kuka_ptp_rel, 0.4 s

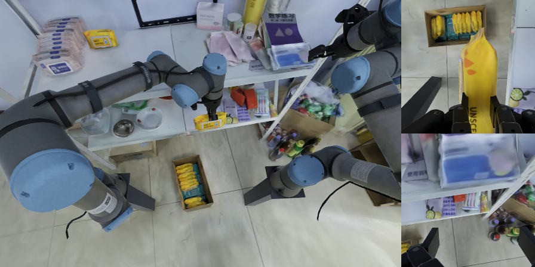R joints -72 -54 -111 -76 81 15, 378 -493 1180, 49 -1 -87, -1 -100 1, 87. L joints -138 -99 -96 -76 90 -148, 261 -66 978, 0 1 -100, 99 15 0, 23. Camera -180 -3 1691, 45 -2 -89, -5 -100 0

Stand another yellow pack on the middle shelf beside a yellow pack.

L: PTP_REL {A1 1.26, A2 10.86, A3 2.47, A4 -13.13, A5 -0.18, A6 1.68}
L: GRIP(0.0)
